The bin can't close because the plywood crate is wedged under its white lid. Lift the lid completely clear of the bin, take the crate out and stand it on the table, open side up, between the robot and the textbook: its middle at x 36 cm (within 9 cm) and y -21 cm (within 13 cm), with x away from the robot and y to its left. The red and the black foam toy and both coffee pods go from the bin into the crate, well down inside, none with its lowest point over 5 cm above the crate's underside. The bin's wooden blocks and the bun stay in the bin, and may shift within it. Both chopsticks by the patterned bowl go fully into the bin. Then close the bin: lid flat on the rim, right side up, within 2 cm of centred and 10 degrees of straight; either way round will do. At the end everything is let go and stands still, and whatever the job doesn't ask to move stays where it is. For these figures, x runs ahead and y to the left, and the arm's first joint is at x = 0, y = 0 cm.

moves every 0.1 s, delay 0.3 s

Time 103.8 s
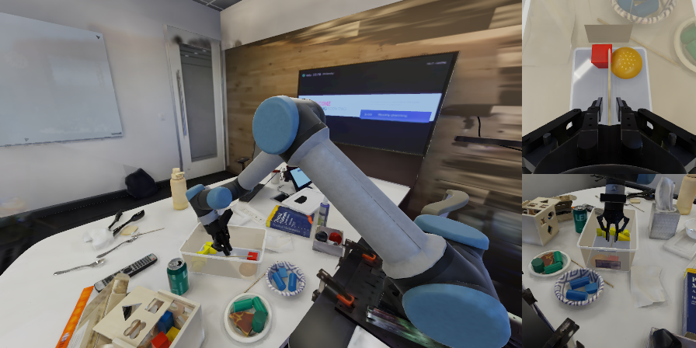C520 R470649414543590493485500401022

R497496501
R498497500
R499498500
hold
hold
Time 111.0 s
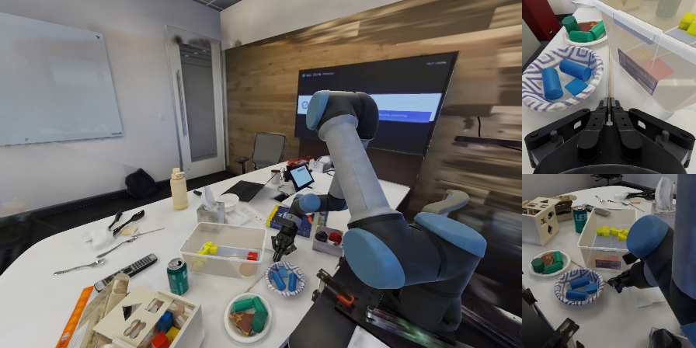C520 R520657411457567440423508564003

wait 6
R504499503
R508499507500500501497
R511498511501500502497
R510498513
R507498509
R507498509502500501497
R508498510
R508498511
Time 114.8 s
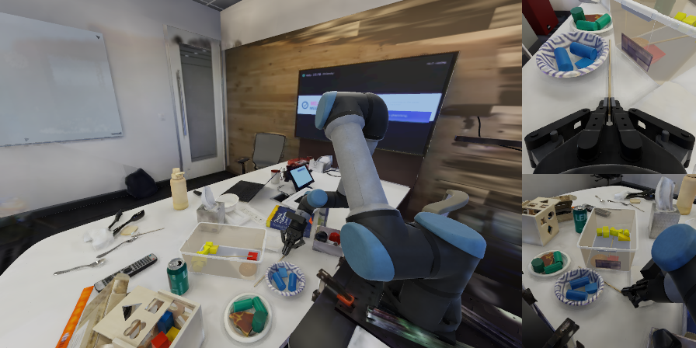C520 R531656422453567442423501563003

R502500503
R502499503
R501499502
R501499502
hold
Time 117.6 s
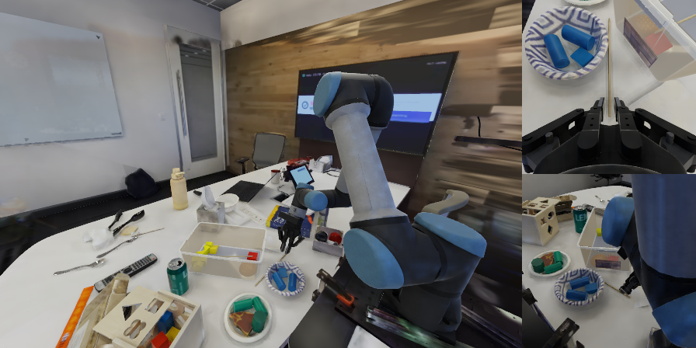C520 R530652421475592470423500564016

R496499495507500495500
R496500495506500496500
R496500496505500496500
R496500496504500496500
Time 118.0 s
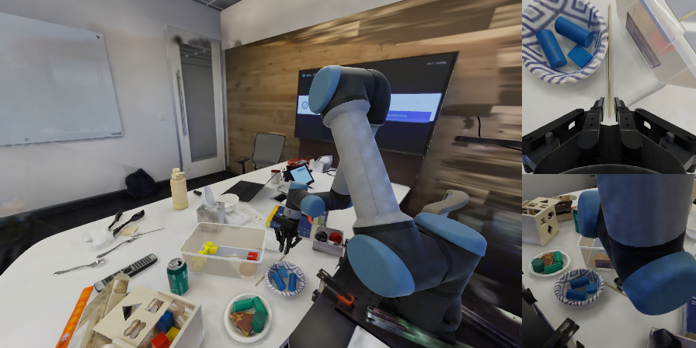C520 R529652419484597480423500564016

R497499496504500496500
R497499496504500497500
R497500497503499497500
R497500497503499498500
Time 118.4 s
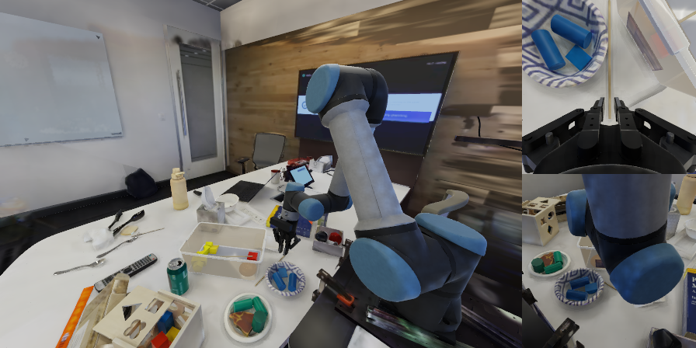C520 R528652418490599487423500564016

R497500497503499498500
R498500497503500498500
R497501497503500497500
R498501497503500497500
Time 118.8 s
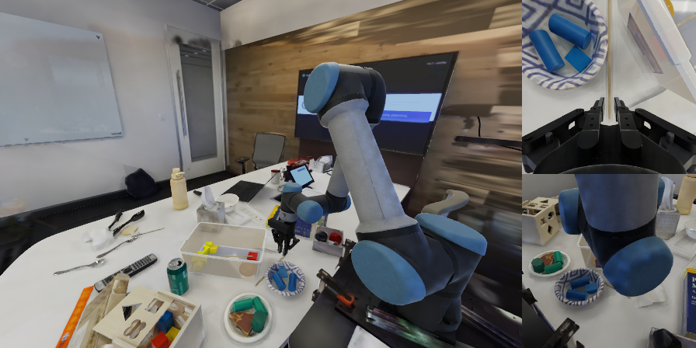C520 R527651417493599492423500564016

R497501496503499497500
R498501496503499497500
R497501496503500497500
R498501496503500498500
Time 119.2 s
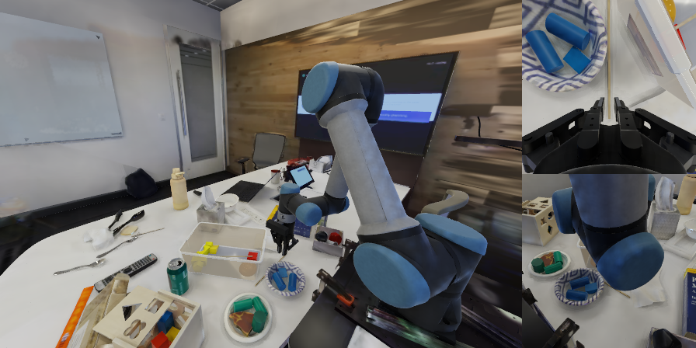C520 R527651417496600496423500564016

R498502496502500498500
R499503496
R499503497
R500503497
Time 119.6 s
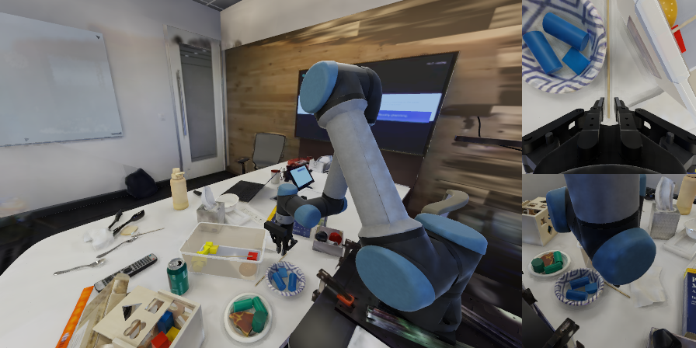C520 R526651417499600500423499564016

R500502497
R500502497
R499502498
R500501499
hold
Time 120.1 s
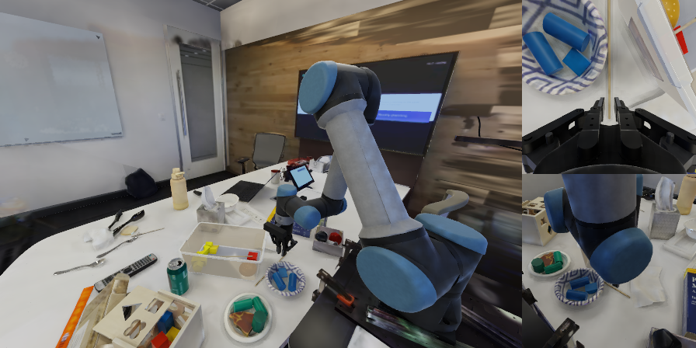C520 R526651416500600500423500564016

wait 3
R499507501
R499520501
R499526501
R500517500
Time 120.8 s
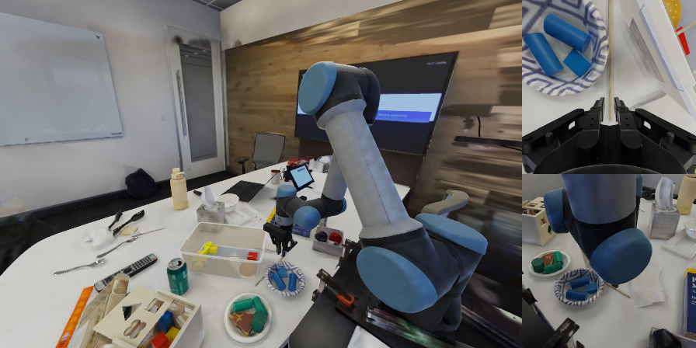C520 R526652416500600500423500564016

R500506500
hold
hold
hold
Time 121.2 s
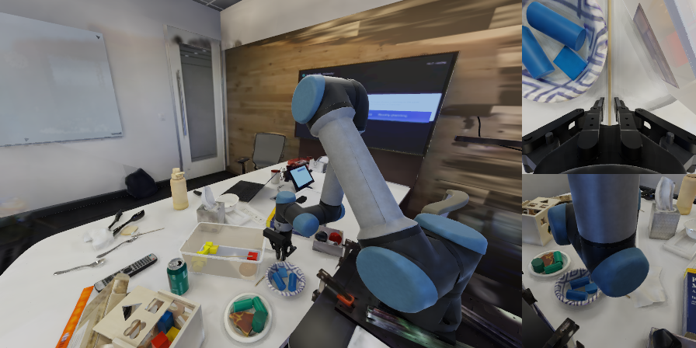C520 R526658416500600500423500564016

R500500500500500500484
R500500500500500500484
R500500500500500500484
hold
R500499500
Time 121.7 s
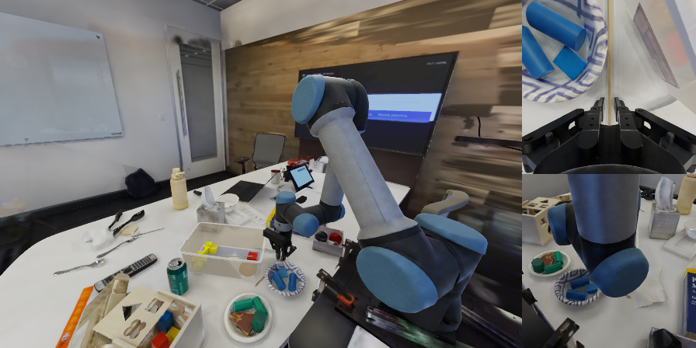C520 R526658416500600500423500564010

hold
R500497500
hold
hold
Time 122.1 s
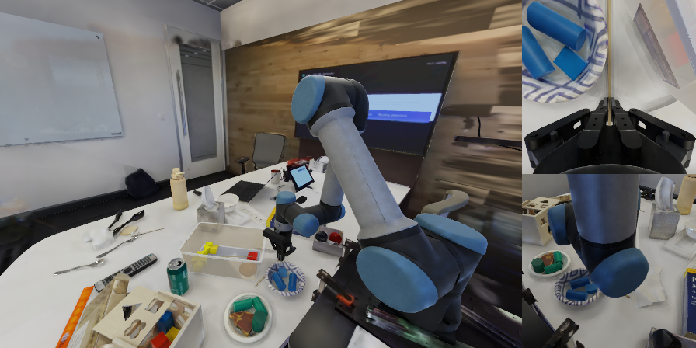C520 R526658415500600500423500564003

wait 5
R508496514
R529485548503500499496
R560471587506499497496
R587459606508499495496
R595458595506499494496
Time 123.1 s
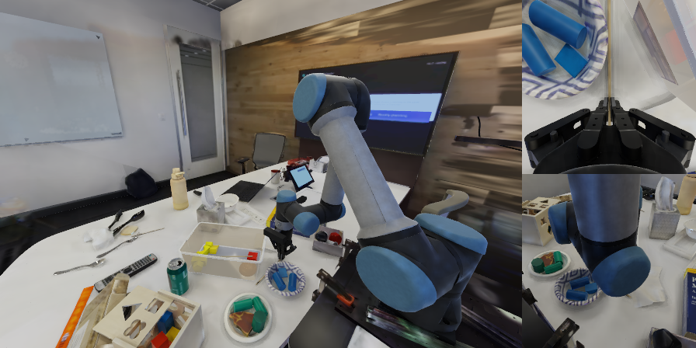C520 R528657419500600500423500564003

R574468564504500495496
R537484530502500498496
R510496508
hold
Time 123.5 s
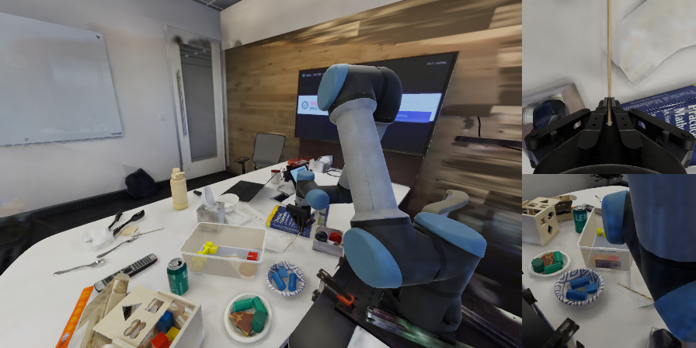C520 R557644451506600508422500563003

hold
hold
hold
hold
